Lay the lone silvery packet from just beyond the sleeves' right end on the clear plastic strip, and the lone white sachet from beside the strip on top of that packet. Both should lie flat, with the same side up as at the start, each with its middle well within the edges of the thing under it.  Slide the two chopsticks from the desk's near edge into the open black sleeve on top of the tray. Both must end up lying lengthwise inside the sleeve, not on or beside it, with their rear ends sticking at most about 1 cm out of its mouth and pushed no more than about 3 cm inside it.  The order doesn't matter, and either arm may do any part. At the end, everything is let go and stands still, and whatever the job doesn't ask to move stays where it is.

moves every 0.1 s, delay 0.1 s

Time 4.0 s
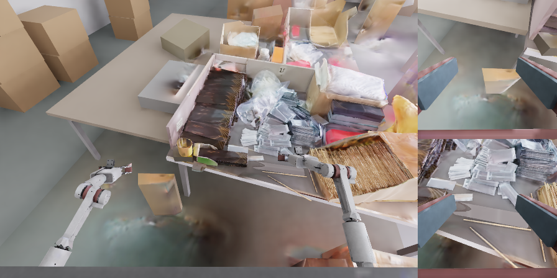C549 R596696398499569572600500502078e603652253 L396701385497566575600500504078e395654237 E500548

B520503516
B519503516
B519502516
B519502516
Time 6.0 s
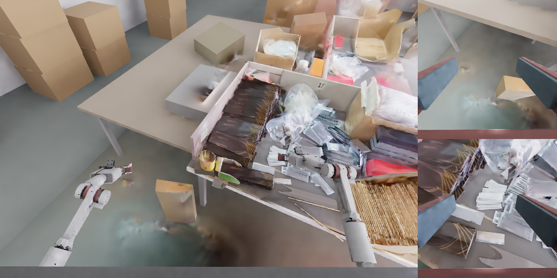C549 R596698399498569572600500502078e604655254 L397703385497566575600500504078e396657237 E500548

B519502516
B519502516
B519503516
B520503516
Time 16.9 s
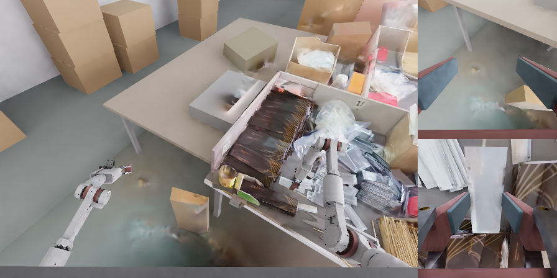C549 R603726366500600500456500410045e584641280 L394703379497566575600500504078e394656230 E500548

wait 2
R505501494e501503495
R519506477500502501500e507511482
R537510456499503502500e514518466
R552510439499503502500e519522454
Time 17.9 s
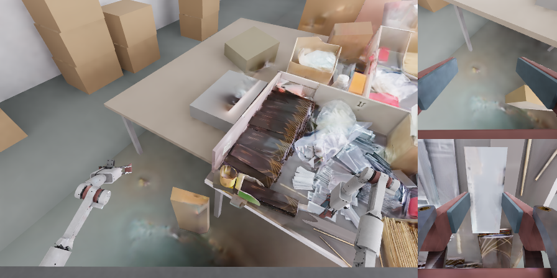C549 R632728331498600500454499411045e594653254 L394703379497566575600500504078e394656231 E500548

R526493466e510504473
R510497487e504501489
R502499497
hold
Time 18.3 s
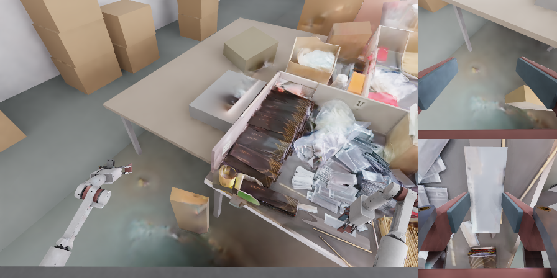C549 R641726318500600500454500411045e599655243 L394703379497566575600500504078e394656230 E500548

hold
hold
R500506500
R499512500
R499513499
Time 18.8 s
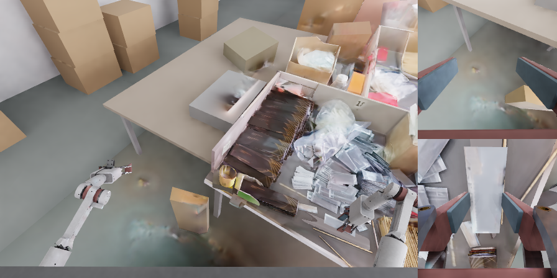C549 R642727318500600500454500411045e599655243 L394703379497566575600500504078e394656230 E500548

R499513499
R499514500
R499514499
R500509499
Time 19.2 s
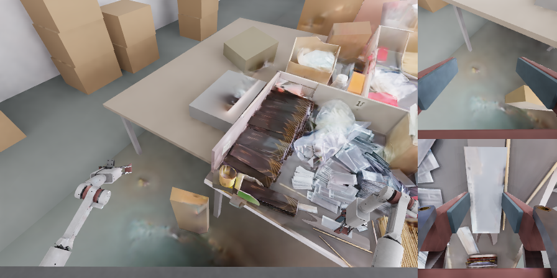C549 R641733318500600500455500411045e598655242 L394703379497566575600500504078e394656230 E500548

R500509500
R500511500
R499512499
R499507500
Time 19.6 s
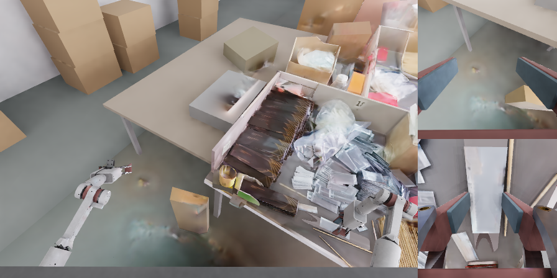C549 R641737318500600500455500411045e598655242 L394703379497566575600500504078e394656230 E500548

R500503500
R500503500
R500502499500500500514
R500501500500500500510
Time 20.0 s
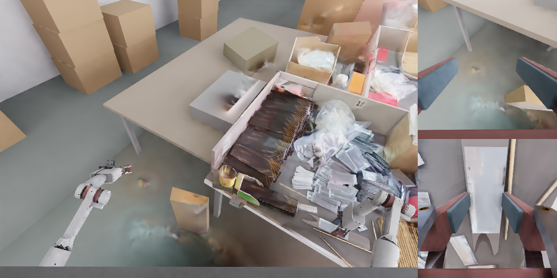C549 R641739318500600500455500411047e598655242 L394703379497566575600500504078e394656230 E500548

R500500500500500500506
hold
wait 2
R500494500
R500488500
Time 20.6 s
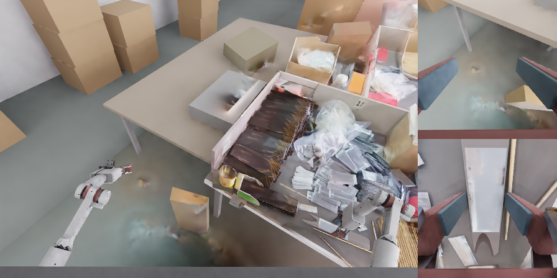C549 R641739318500600500455500411055e598655242 L394703379497566575600500504078e394656230 E500548

R500487500
R500489500
R500488501
R500487501
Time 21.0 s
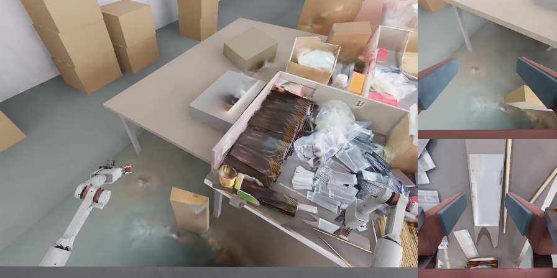C549 R641734318500600500454500411055e598655242 L394703379497566575600500504078e394656230 E500548

R500486500
R500492500
hold
hold
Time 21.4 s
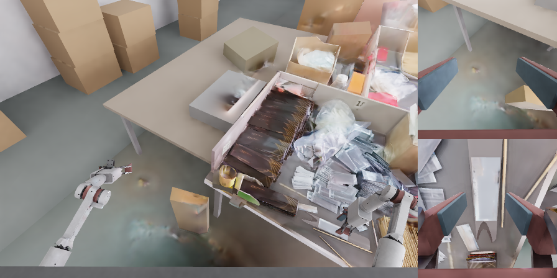C549 R641730318500600500454500411055e598654243 L394703379497566575600500504078e394656231 E500548

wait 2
R483502522500493501500e496498514
R452502561500480501500e490494542
R447498567501478500500e488491546
R473496535501490499500e493495523
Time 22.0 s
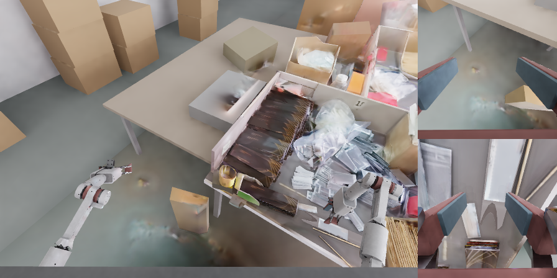C549 R629730333500600500471500404055e596653251 L394703379497566575600500504078e394656230 E500548

R495498507
hold
hold
hold
R496501504500500500460
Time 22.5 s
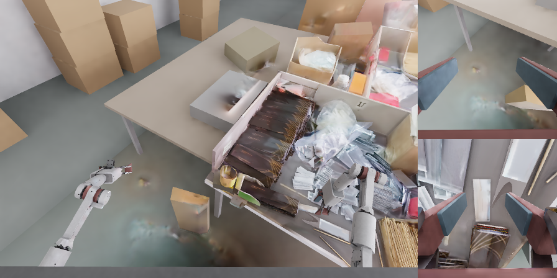C549 R624729339500600501477501403055e594652257 L394703379497566575600500504078e394656230 E500548

R492502509500500500460
R491502510500500501468
R494502506500500501487
R497506504
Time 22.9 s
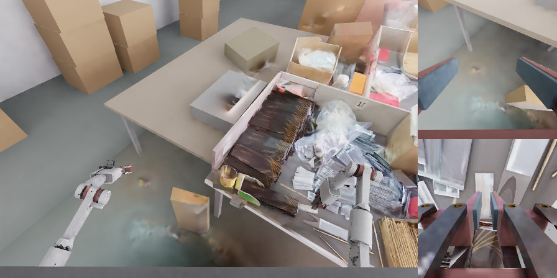C549 R622730341500600500477500403011e594651259 L394703379497566575600500504078e394656230 E500548

R496511504
R495512504
R497512502
R499513500
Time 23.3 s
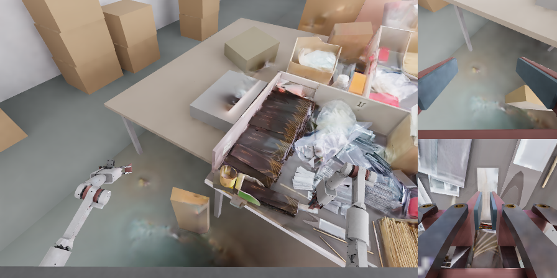C549 R621735343500600500477500403011e593651260 L394703379497566575600500504078e394656230 E500548

R500512499
R500509499
R500506500
R501503504
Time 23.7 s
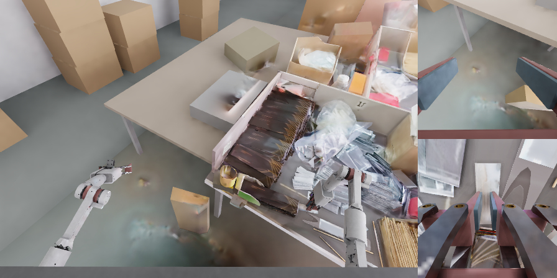C549 R620739343500600500477500403011e593651260 L394703379497566575600500504078e394656231 E500548

R502501508
R502500509
R503500508
R502495504500500500530
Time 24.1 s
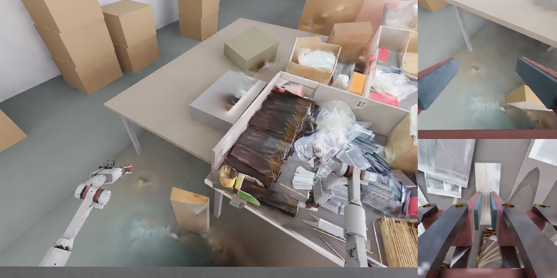C549 R621739346500600500476500403011e594650263 L394703379497566575600500504078e394656230 E500548

R500490501500500500530
R499488499500500500520
R499487498
R499487498
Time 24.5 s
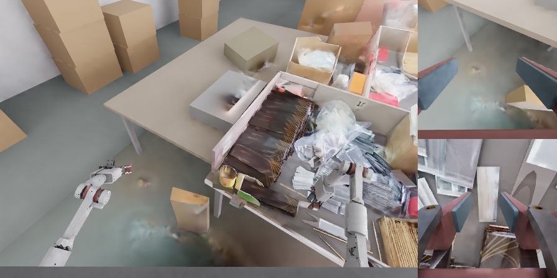C549 R622735346500600500476500403039e594650263 L394703379497566575600500504078e394656230 E500548

R498487498
R498488498
R499494499
hold
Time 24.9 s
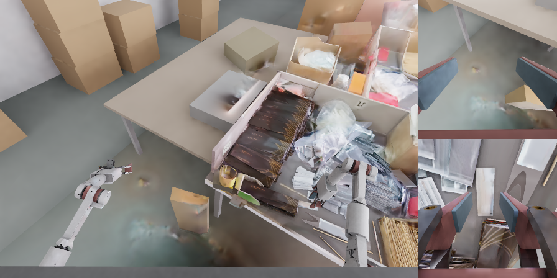C549 R621730346500600500476500403039e594650263 L394703379497566575600500504078e394656230 E500548

hold
hold
R501505502
R502511504
R502511504
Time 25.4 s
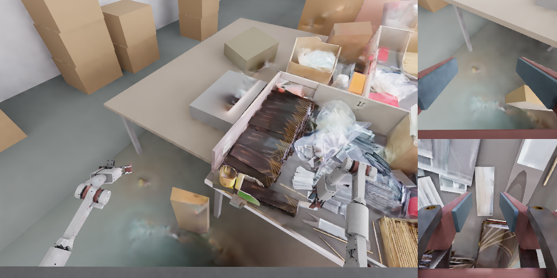C549 R621732346500600500476500403039e594650263 L394703379497566575600500504078e394656230 E500548

R500510501
R498512499
R498512498
R498509499
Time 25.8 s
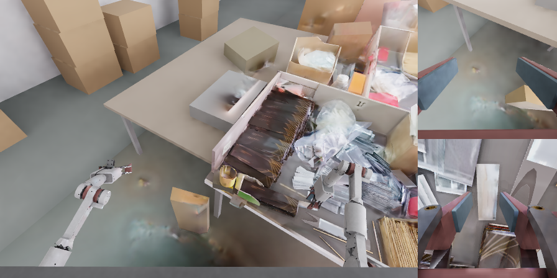C549 R621737347500600500477500403039e594650263 L394703379497566575600500504078e394656230 E500548

R499508499
R500507499
R500505500
R500503500
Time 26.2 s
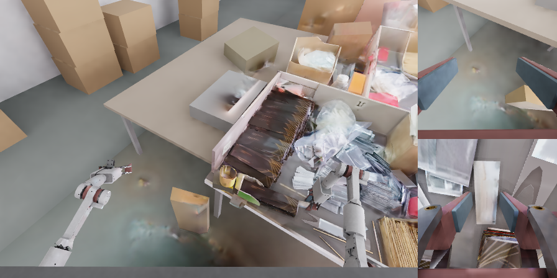C549 R620740346500600500477500403039e594650263 L394703379497566575600500504078e394656230 E500548

R500501500500500500489
R500500500500500500489
R500500500500500500492
R500502497
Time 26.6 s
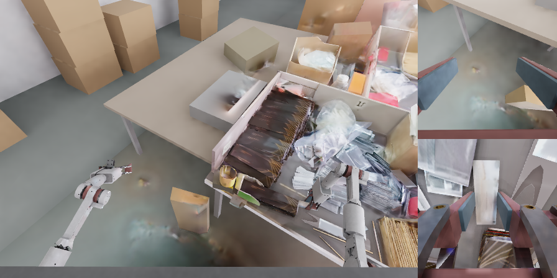C549 R620740346500600500476500403031e594650263 L394703379497566575600500504078e394656230 E500548

hold
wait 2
R502498498500503500500
R503496496500506500500
R502492496500507500500
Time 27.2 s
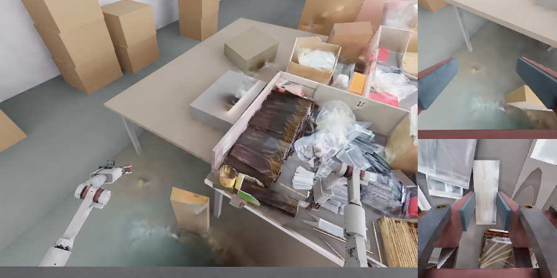C549 R621740346500600500474500404030e594650263 L394703379497566575600500504078e394656230 E500548

R502489496500507500500
R501488498500504500500
R500487499
R500489501
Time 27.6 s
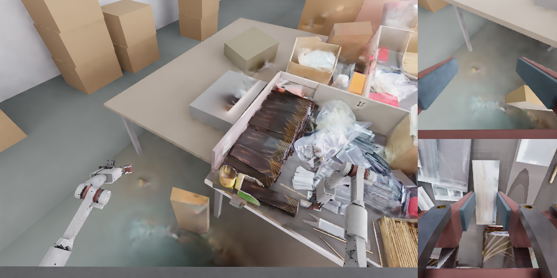C549 R622735344500600500466500406030e593650262 L394703379497566575600500504078e394656230 E500548

R500495501
hold
hold
hold
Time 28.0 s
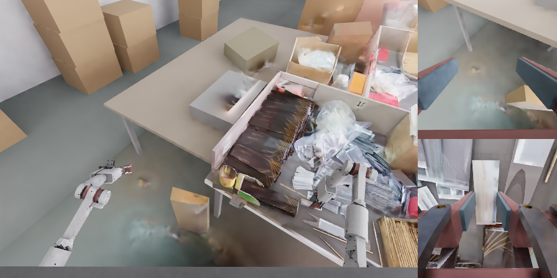C549 R622733344500600500466500406030e593651260 L394703379497566575600500504078e394656230 E500548

hold
R511501484500502500500e503504487
R536502450500508501500e510511460
R554501423500511500500e516513441
R547498435500508498500e513508450
R521499470499503499500e506503479
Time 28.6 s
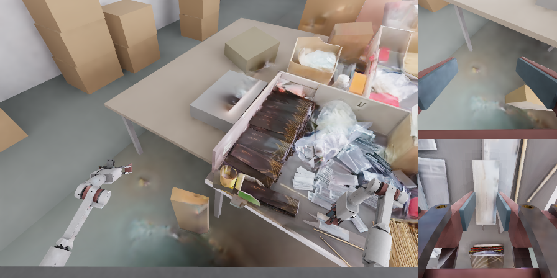C549 R637733323500600500456500410030e596654247 L395703379497566575600500504078e394656231 E500548

R504500494
R500500501
hold
hold
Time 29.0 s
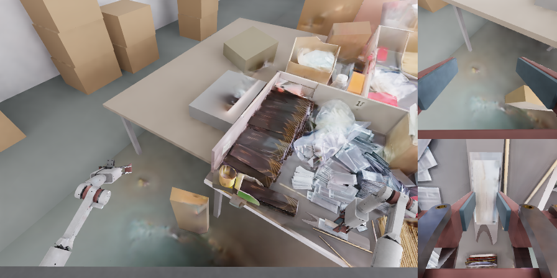C549 R640732319500600500454500411030e598655242 L394703379497566575600500504078e394656230 E500548

hold
R500505499
R500510499
R500511500
R500510500
R499506500
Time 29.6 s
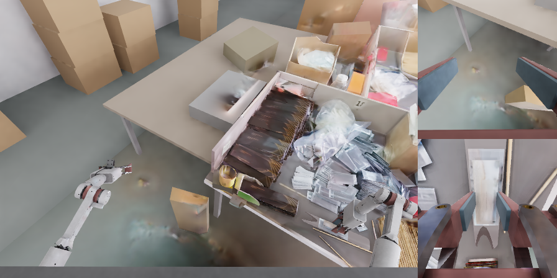C549 R640736319500600500455500411030e598655242 L394703379497566575600500504078e394656230 E500548

R500503500
R500503500
R500502500500500500512
R500501500500500500512
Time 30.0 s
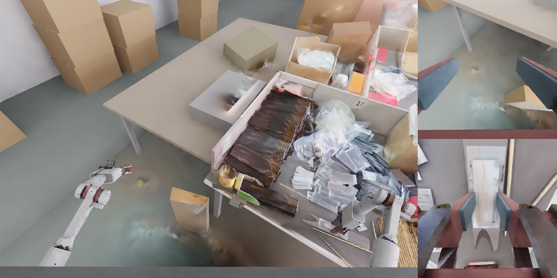C549 R640738319500600500455500411031e598655242 L394703379497566575600500504078e394656230 E500548

R500500500500500500508
hold
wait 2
R500494500
R500488500
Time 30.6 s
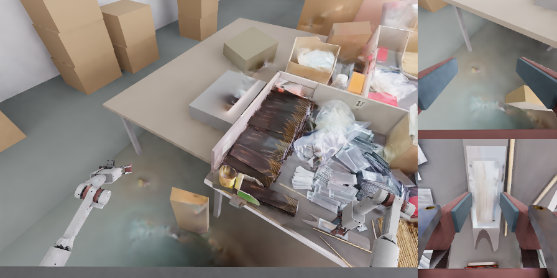C549 R640737319500600500455500411040e598655242 L394703379497566575600500504078e394656230 E500548

R500487500
R500492500
R501492501
R500488500
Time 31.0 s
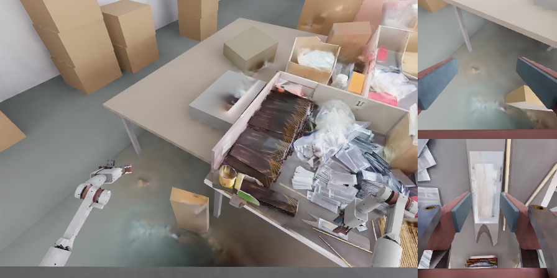C549 R640733319500600500454500411040e598655242 L394703379497566575600500504078e394656230 E500548

R500489500
R500495501
hold
hold
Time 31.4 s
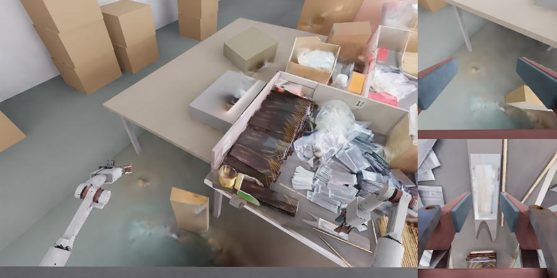C549 R640730318500600500454500411040e598655241 L394703379497566575600500504078e394656230 E500548

hold
R500502491501503502500e498501492
R500506469503510506500e493503474
R505508441504518509500e487503453
R514505420505524509500e483500440
R522499412505525506500e483496437
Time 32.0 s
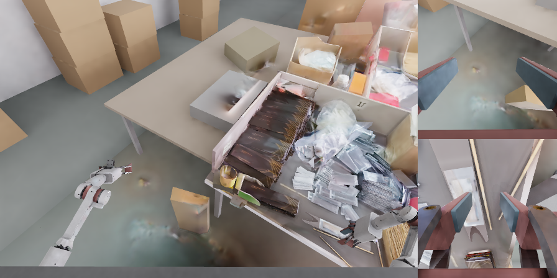C549 R642731302491599507438500421040e595655229 L394703379497566575600500504078e394656231 E500548

R524494419503521502500e485493445
R518494445501513500500e491494466
R508498477500505500500e497497487
R501500496
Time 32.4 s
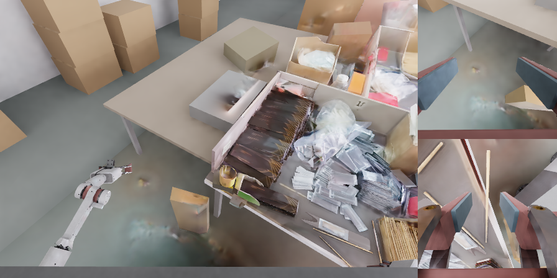C549 R650730274490599513420500439040e589653210 L395703379497566575600500504078e394656231 E500548

hold
hold
hold
R499506500500500500478
R499512501500500500477
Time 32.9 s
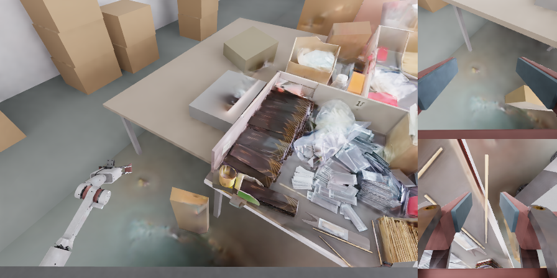C549 R650730274490599514420500440036e589653209 L394703379497566575600500504078e394656230 E500548

R497513501500501500486
R498508501
R499508500
R500510500
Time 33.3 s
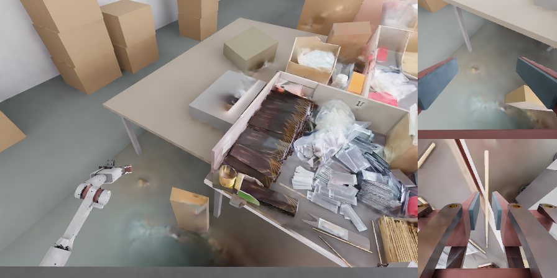C549 R650734274490599514419501441017e588653210 L394703379497566575600500504078e394656230 E500548

R499510500
R499508500
R499507500
R499507501
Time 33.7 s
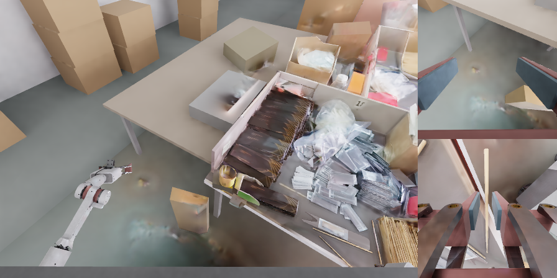C549 R650738274490599514419501441017e588653210 L394703379497566575600500504078e394656230 E500548

R500505500
R500503500
R500501500500500500482
R499500500500500500482
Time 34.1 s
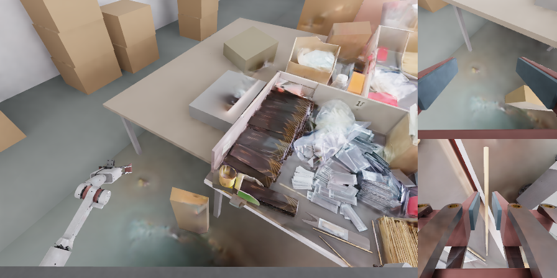C549 R650740275491598515419501441012e588653210 L394703379497566575600500504078e394656230 E500548

R499501500500500501493
hold
hold
hold
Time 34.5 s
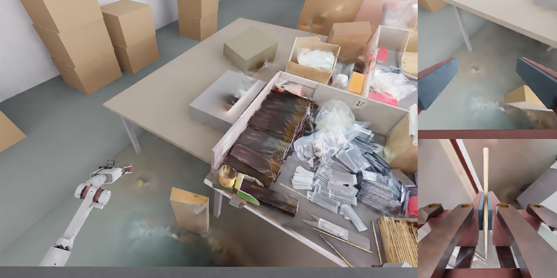C549 R649740275490598515419501441004e588653211 L394703379497566575600500504078e394656230 E500548

R500494500
R500489500
R501488500
R501487500
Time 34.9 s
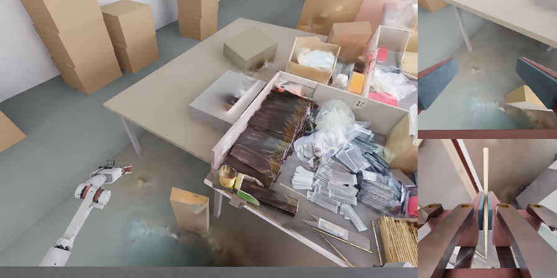C549 R649737275490598514420500441004e588653210 L394703379497566575600500504078e394656230 E500548

R501489500
R500495500
hold
hold
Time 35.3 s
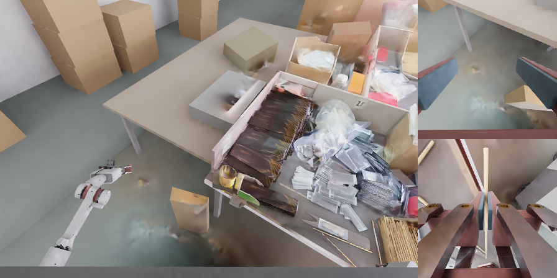C549 R649734275490598514420500441004e589653211 L394703379497566575600500504078e394656230 E500548

hold
R500502512500496500497e506502508
R498507544501487502497e519505528
R497510576503478503497e535506551
R502505591503473501497e543502565
